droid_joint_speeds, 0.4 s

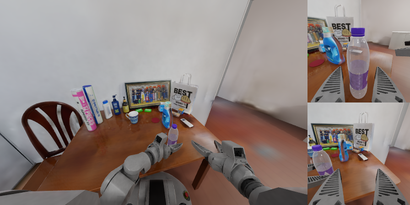R joints -144 5 9 -167 4 -25 6, 207 -268 167, 92 -2 -39, -2 -100 1, 119. L joints 97 13 28 -140 8 40 -16, 279 -112 107, 69 -64 -34, -68 -73 0, 111. Base. Camera -123 24 592, 89 -1 -46, -1 -100 1

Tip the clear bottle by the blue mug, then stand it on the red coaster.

[0.00, 0.00, 0.00, 0.00, 0.00, 0.00, 0.00, 0.01, -0.03, -0.03, 0.02, 0.04, 0.02, 0.00, 0.02, 0.30, 0.000, 0.000, 0.000]
